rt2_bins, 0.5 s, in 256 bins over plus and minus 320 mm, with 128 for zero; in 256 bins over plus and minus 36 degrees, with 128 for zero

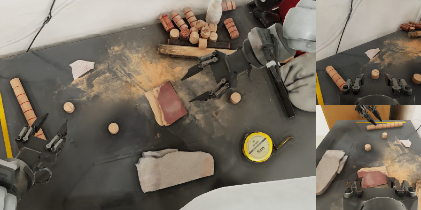R 379 -74 75, -17 75 -64, 98 21 -2, 57. L 343 240 70, 72 -33 -62, -42 -91 -1, 49. Camera 111 31 1076, 23 -3 -97, -12 -99 0

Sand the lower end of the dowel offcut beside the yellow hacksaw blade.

0 127 136 110 130 125 149 95 131 126 123 128 132 128 117
